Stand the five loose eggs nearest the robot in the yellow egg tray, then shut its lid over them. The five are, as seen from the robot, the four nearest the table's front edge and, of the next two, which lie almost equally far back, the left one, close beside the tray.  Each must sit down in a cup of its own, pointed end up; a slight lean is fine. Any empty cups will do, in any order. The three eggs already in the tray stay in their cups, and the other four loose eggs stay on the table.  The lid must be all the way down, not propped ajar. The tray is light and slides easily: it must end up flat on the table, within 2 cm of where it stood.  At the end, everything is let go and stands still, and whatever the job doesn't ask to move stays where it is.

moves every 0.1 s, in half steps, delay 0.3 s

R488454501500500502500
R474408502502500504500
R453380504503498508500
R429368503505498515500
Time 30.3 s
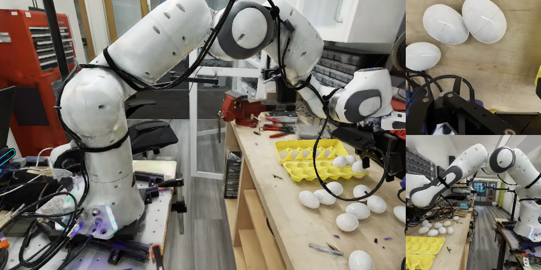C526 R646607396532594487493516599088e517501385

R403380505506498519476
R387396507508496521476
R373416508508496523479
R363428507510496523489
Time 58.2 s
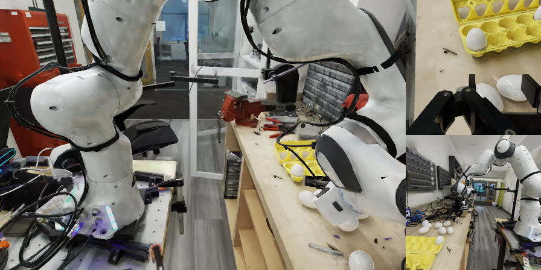C526 R588600375516558580598503479059e499475350

R499502426493518507500
R500504414491520507500
R501504430493516505500
R499506426493518505500
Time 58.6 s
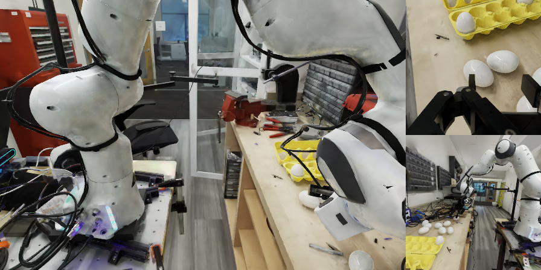C526 R587599363522561576596503470059e497473348

R499508422491518505500
R500510414491520507500
R501510408491524507500
R501512404491526507500
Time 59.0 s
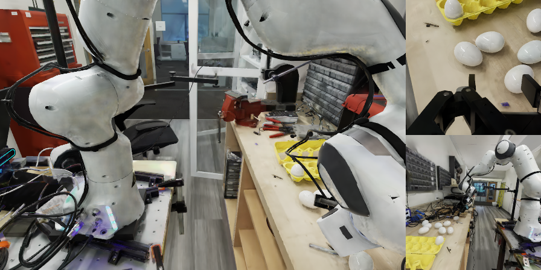C526 R587600351527564572593503462059e495473346

R504512420491522505500
R505516430491522505500
R506518440491522507500
R507518448493522507500
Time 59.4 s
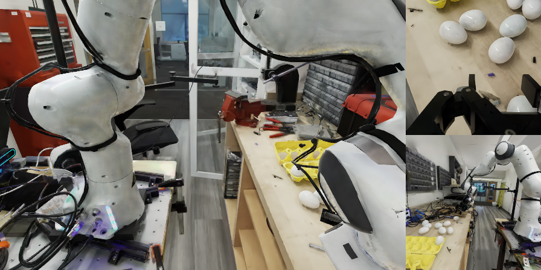C526 R586601336535568564587502451059e494472344

R505514466495516506500
R507516472495516506500
R508518475493518505500
R508520475493518505500
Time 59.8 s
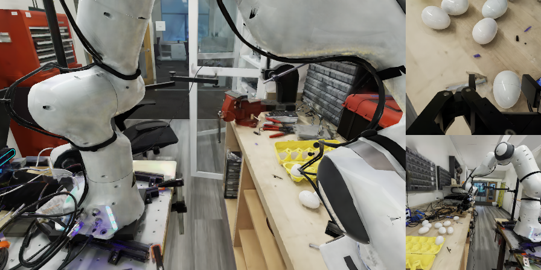C526 R586602329539571559583502444059e494472343

R508518481494516503500
R509520489494516503500
R511522495493518505500
R512522501493518505500
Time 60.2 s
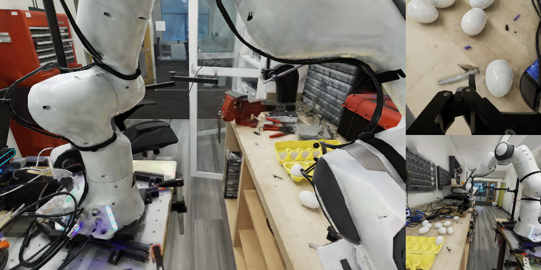C526 R586604325542573553578501437059e494472344

R512520503493516505500
R512514505496512504500
R510508505498506504500
R508504505
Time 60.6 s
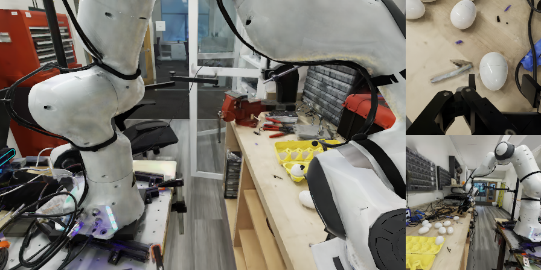C526 R587607324546576547572499430059e494472345

R508504503
R508504503
R508504503
R508502503
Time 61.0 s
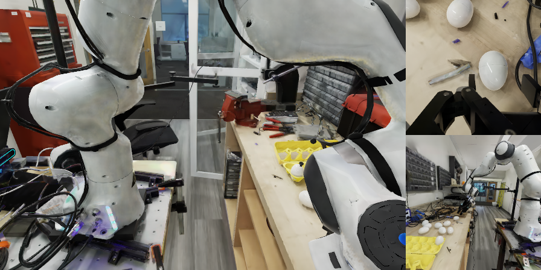C526 R587608324546576546571499430059e495472345

R506502501
R504502498
R502502496
R502502496
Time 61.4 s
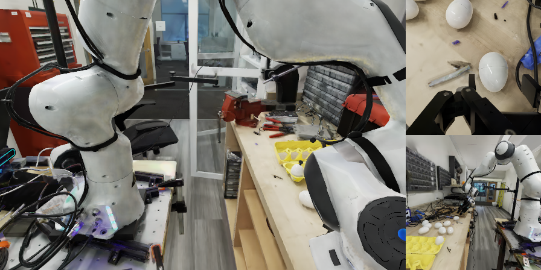C526 R588608325546577545570500429059e495472345

R501502494
R500502496
hold
hold
hold
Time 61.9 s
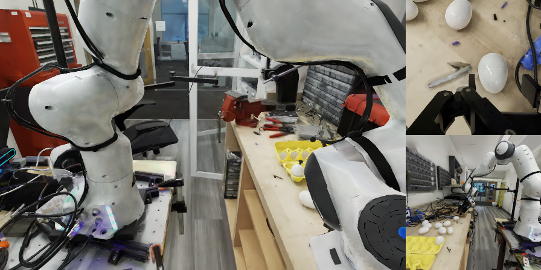C526 R588608325546577545570500429059e495472345

hold
hold
hold
hold
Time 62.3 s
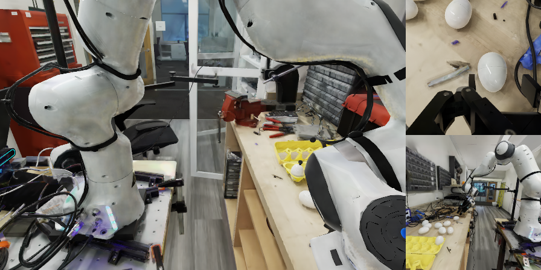C526 R588608325546577545570500429059e495473345

hold
R509520507
R515534513500496500500
R518542518
R517536512
R517532508498496498500
R516526505
R516524505498498496500
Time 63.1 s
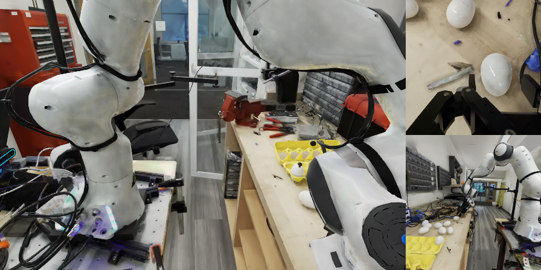C526 R589613327544577547572502430059e497475344

R516522505496498496500
R514520505497498494500
R514518503497498494500
R514518503497500494500
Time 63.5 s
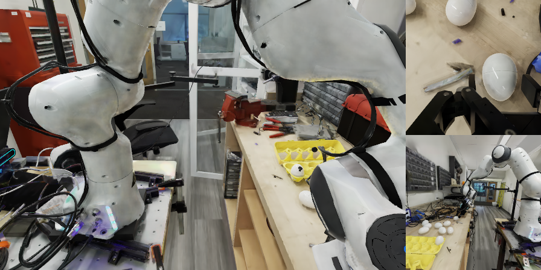C526 R591616328542577548572503431059e500478344

R514516503497500494500
R512512501497502494500
R510508499497502494500
R508504499496502496500
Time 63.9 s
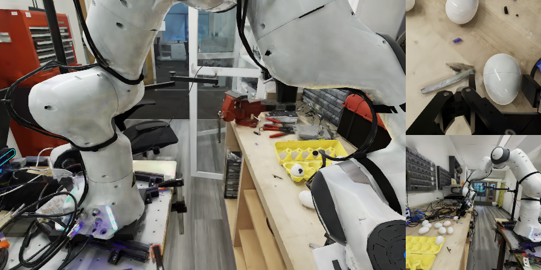C526 R591619329542577548573503432059e501480343

R508502497496502496500
R508500497496502496500
R508500499496502496500
R506502501
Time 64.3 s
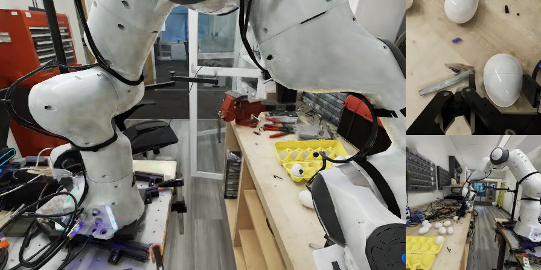C526 R592619330542577548573503432059e502480343

hold
hold
hold
hold
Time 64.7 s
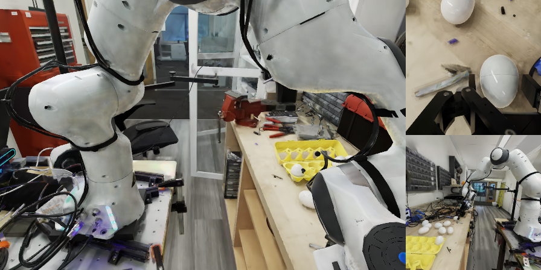C526 R593619329544577547573500431059e502480343

hold
R496498498
R496498498
R496498498
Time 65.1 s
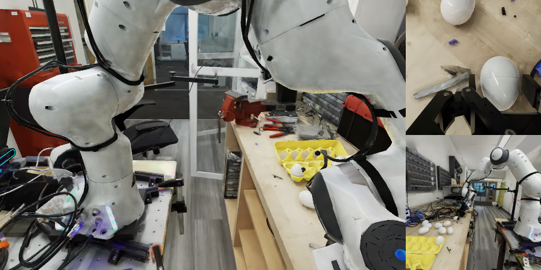C526 R593620330544577547573500431059e502481344

hold
hold
hold
hold
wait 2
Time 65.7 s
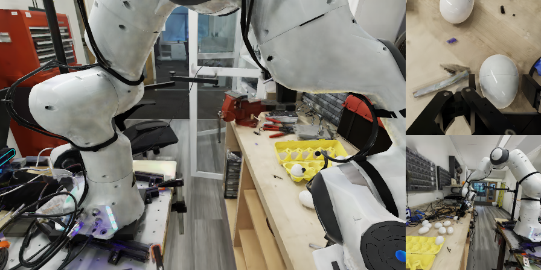C526 R593620329544577546573500431059e502481344

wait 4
R498498502500498500471
R500498502500498500471
R500498502500498500474
R500498502500500500484
R500498502500500500486
R500498502500500500486
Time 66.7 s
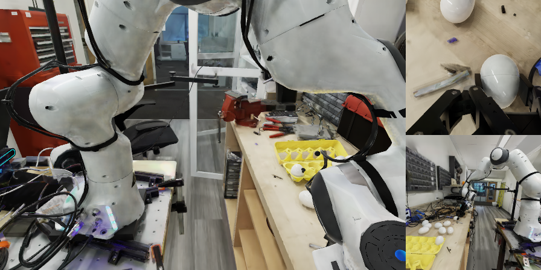C526 R593620329544577546573500431044e502480344

R500498500500500500486
R498498500
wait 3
R500474502
R499452506
R501438514492496503490
R498432524485492507490
R496438542473488513490
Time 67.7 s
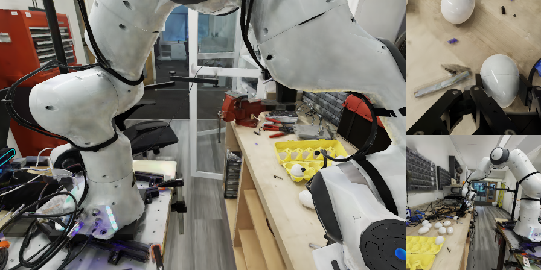C526 R593617329545577546573499432044e501478345

R495446552460486516490
R498456568454484518490
R499462578450484517490
R500468582452486516490
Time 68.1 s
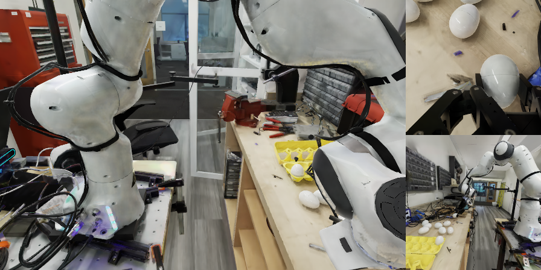C526 R594609334539583541577495437044e497473351

R500474582455488514490
R502480566463492511490
R504484565467492509490
R506486565467492507490
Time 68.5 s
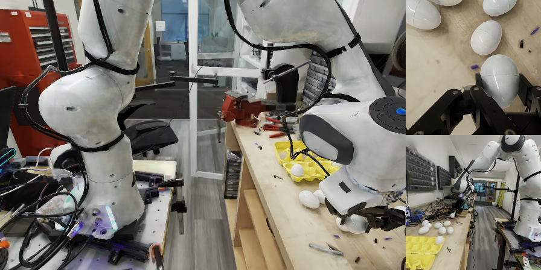C526 R594604348527593523584488448044e493468363

R510486567467492507490
R513486578467490507490
R516486584467490505490
R518488588467490505490
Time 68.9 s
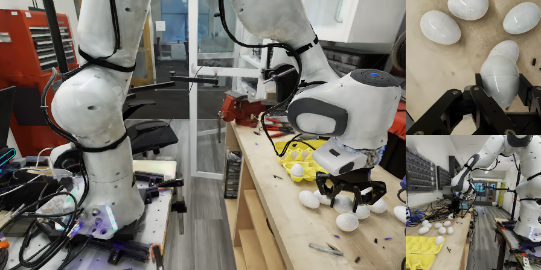C526 R593602361520598508589486456044e491467373

R516492562476492504490
R520494562475492506490
R526496563471492507490
R531496575467490507490
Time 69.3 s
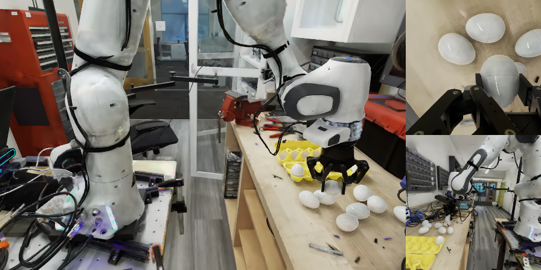C526 R593600373517598496591483463044e489466380

R534500563474492504490
R538504568472492503490
R538506568467490505490
R541504576463488507490
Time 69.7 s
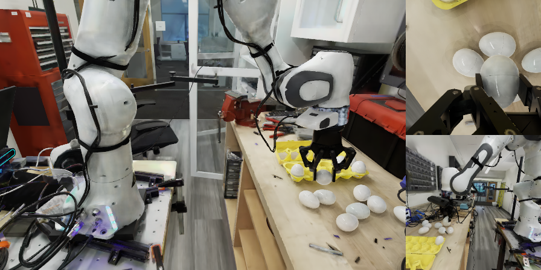C526 R592598384513598486594483470044e487467387

R542506588461486506490
R543508594457486506490
R544510583461488504490
R546512585457486506490
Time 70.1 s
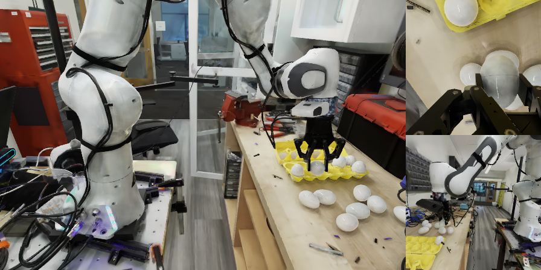C526 R592598394509596474596485478044e488471396

R546514585453482508490
R546512565461486504490
R544518564459484504490
R541522558457482504490
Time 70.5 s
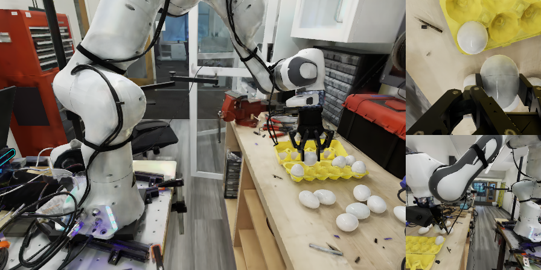C526 R593598408505590456599489488044e489479407

R540520548464486503490
R538526550461482504490
R534528545459482506490
R533526537465484505490
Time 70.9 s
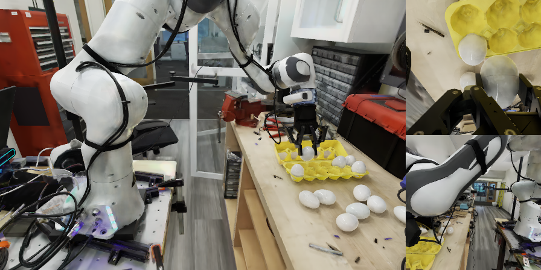C526 R594598415505581442600492496044e491489415

R531534533465482509490
R530536527463480511490
R528534521467480509490
R526538521477484506490
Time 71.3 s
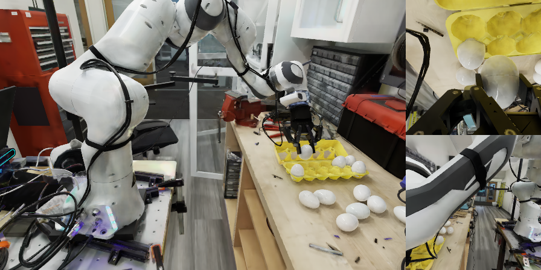C526 R595600418505570429600496503044e493499421

R524538518486488503490
R521536516492490501490
R521534514494492501490
R519528512496494502490
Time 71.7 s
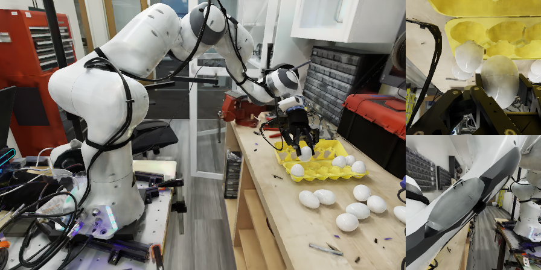C526 R596603419506563423600499508044e494506424

R519524512496494502490
R517520510496494502490
R517520510498494502490
R517520510498494502490
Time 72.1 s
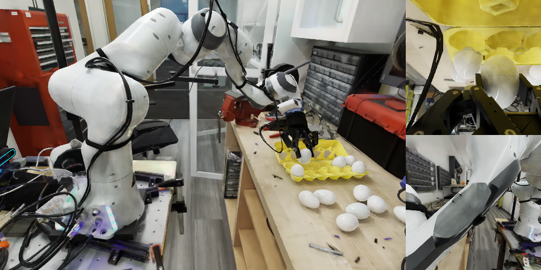C526 R596605419507562422600499508044e495509425

R517520510498494502490
R515518509498494502490
R511514509
R505508509
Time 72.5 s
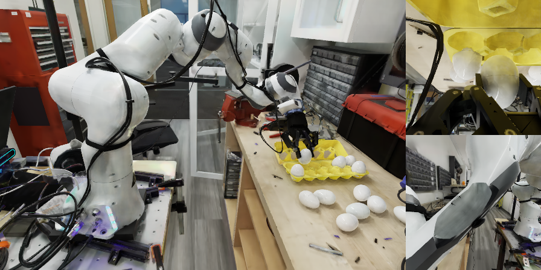C526 R598606419507562422600500510044e496510425

R503502506
R500496504
R498496502
R496496500
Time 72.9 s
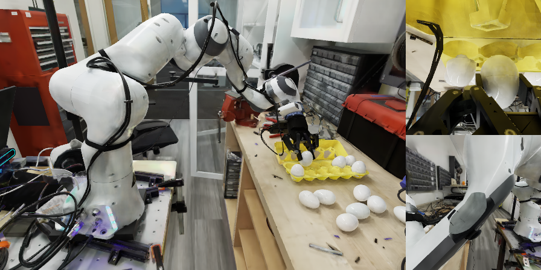C526 R599608420509561421599500511044e497513425

R496498500
R496498500
R496498500
R496498500
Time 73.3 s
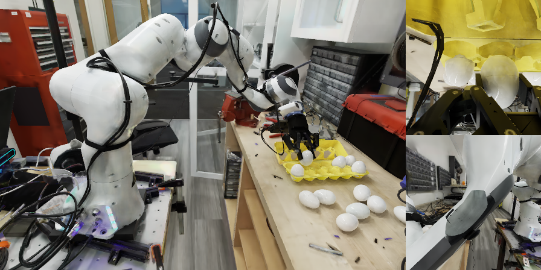C526 R599607421509561422599500511044e497513425

R496498500
R496498498
R496498498
R496498498
R496498498
R496498498
R496500498
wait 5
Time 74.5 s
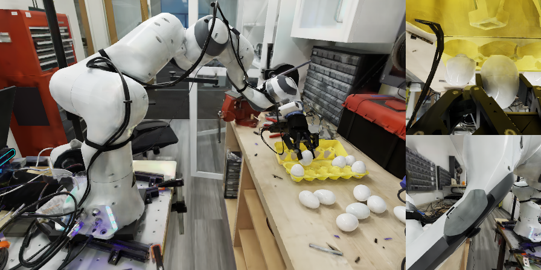C526 R599607420508562422599501511044e497512425

hold
R504512502
R504522504
R506528505
R510532503
R512534501
R516536501
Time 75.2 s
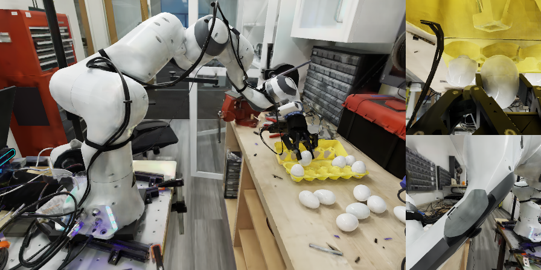C526 R598608421508562422599502511044e497512425

R516536503
R514536503
R516534505501500494490
R516528505501502494490
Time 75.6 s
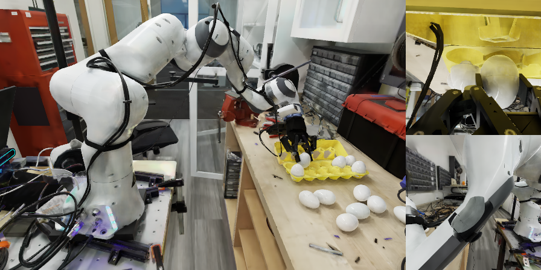C526 R597611420507562422599503511044e497513425

R514524505501502494490
R514522505
R516520505
R516520505
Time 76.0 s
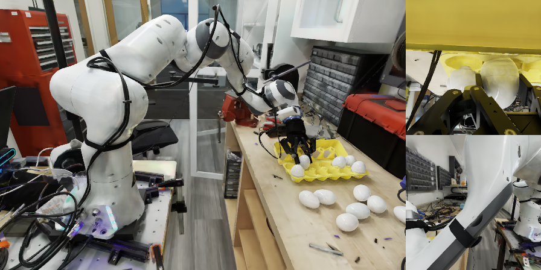C526 R597612420507562422599503511044e497514425

R514518505
R512514505
R508508505
R504502504
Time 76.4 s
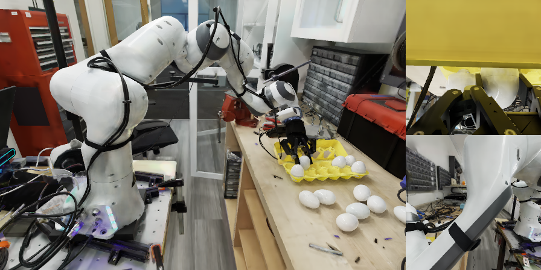C526 R598614420508561421599501511044e498516425

R500496502
R498494500
R496494498
R496494498
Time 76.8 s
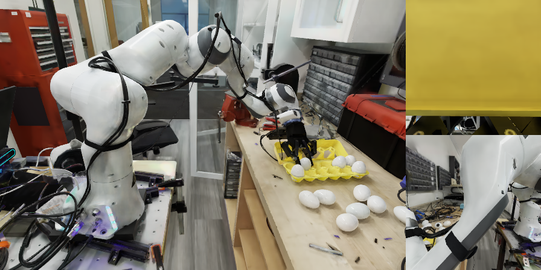C526 R599615421509562422599500511044e498518425

R496496498
R496496498
R496496498
R496496498
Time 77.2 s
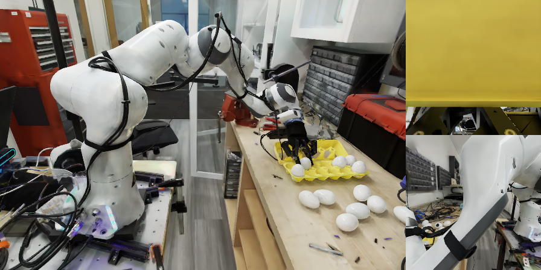C526 R599615421509562422599500511044e498518425

R496496498
R496496500
R496496500
R494496499
R494498499
R494498497
R496498498
R496500498
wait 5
R500498500500500500514
R500498500500500500509
R500498500500500500509
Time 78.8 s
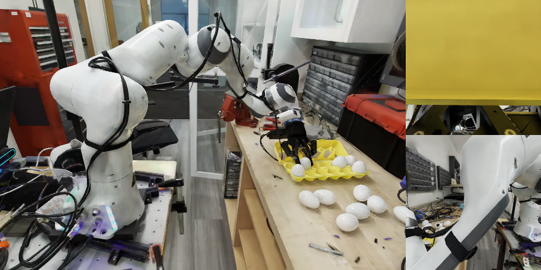C526 R599615421508561422599500511044e498518425

hold
hold
hold
hold
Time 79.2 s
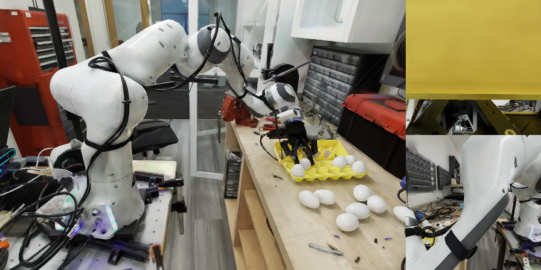C526 R599615421508562422599500511053e498517425

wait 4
R500480504
R497458510
R496444502502490502500
R495438493504482504500
R493444469505468509500
R493452451507456511500
R484464430509450515511
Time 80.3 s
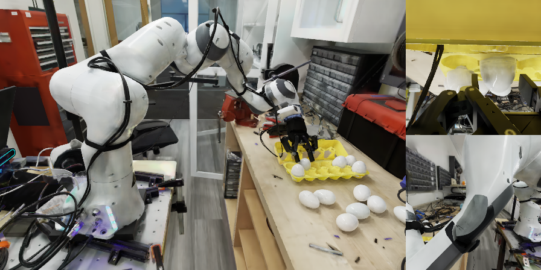C526 R599607421511562422599502515053e495510425

R476472417511448515511
R470478409510446517508
R467484406512446517500
R468488435511460513500
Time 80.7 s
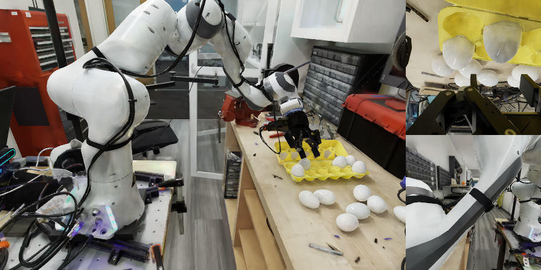C526 R600602414522565427594506534064e491497422

R472494439511460513500
R479494442511456511500
R488494459509464509500
R490498455509462509500
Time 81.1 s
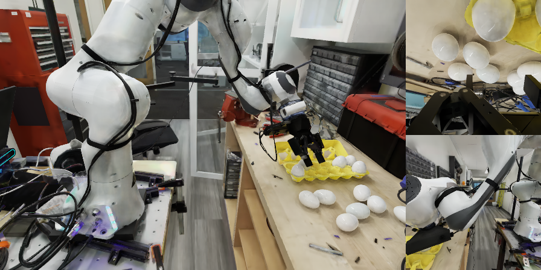C526 R596601399532570436582512555064e486482414

R496500461509460509500
R503500468509464507500
R505502468509464509500
R510504477507464509500
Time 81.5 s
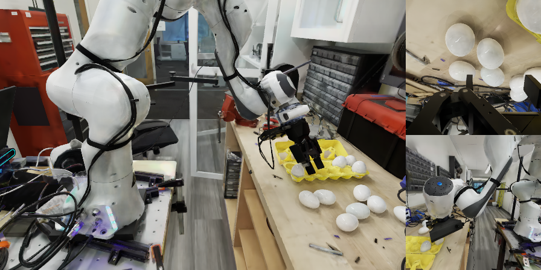C526 R594602392538573444572514568064e484476408

R514504481507464507500
R515500487506472505500
R517502494506476505500
R518502498506476503500
